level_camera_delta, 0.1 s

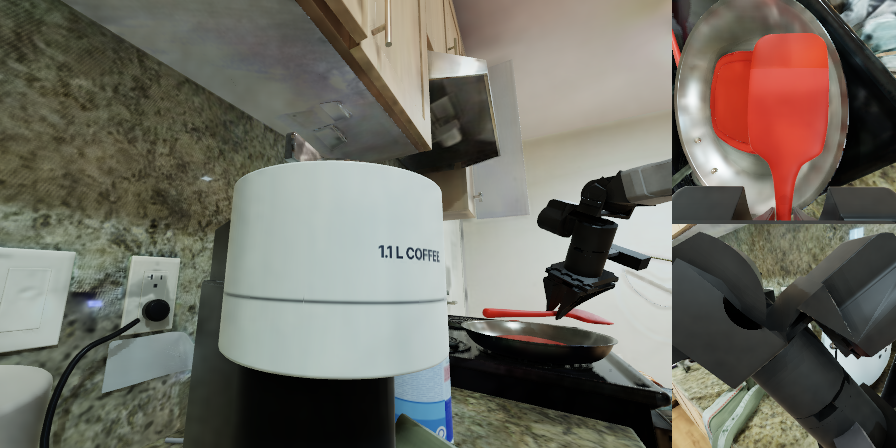R 455 65 586, 9 84 54, 28 50 -82, 15. Camera 243, 0 -19 98, 100 -2 0

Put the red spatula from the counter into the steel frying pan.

R494485523508493508485
